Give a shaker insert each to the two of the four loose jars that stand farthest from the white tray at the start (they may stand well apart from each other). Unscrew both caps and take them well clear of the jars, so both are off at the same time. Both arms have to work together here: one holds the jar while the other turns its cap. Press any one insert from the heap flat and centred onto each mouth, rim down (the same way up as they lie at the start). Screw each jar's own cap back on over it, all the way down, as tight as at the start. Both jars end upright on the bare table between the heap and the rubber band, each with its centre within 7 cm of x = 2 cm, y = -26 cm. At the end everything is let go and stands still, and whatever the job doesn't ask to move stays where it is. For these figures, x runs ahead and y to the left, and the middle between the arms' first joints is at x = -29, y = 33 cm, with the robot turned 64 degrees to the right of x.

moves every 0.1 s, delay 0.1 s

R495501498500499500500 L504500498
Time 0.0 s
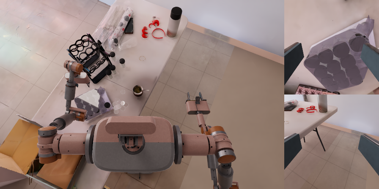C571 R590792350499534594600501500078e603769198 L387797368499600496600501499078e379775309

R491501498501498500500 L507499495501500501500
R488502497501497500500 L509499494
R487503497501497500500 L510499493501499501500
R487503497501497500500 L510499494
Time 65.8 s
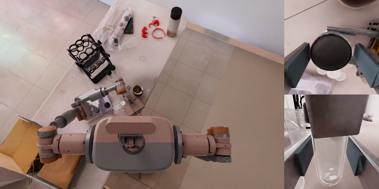C571 R463825359447505584584500553039e564790249 L465818357509599507565499424057e388771317

L500500500512500487500e481530455
L501500499511499485500
L500500500511499486500
L500500500512500487500e479520453
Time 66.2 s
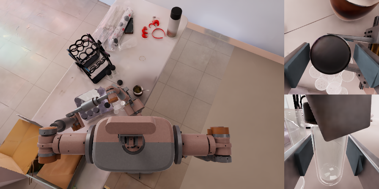C571 R463825359447505584584500553039e564790249 L466818357529593524566499424057e378780302

L500501500512500487500e483520447
L499502498506499492460
Re504501504 L498502498501500498460
Re504501504 L500500499500500499460
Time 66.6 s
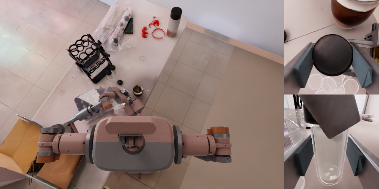C571 R463825359447505584585500553039e564790249 L465818358539585534565500424043e372784290

L500500500500500500460
L500500500500500500460
R500500500500500500522
R500500500500500500522
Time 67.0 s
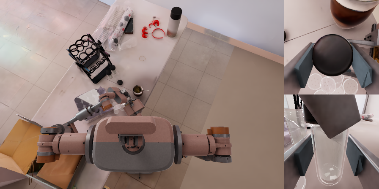C571 R463825358446505584584500554045e564790249 L465818357540585534565500424043e372784289

R500500500500500500515
hold
hold
hold
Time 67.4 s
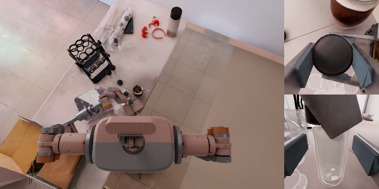C571 R463825358446505584584501554060e566790249 L465818357540585534565500424043e372784289

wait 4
R504500497500499499500e506501497
R515499488501498499500e521503490
R528497475502497500500e538504481
R536496461501495499500e552502473
R538493449500493499500e561498468
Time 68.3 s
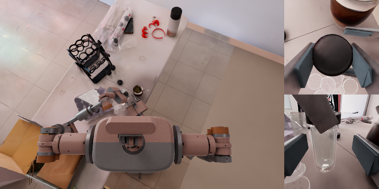C571 R473823350443503582582499557060e578790243 L465818357540585534565500424043e372784289

R535488442500491500500e562493467
R529486442499491500500e557489470
R522487451499493500500e546488477
R513491467499495500500e529491486
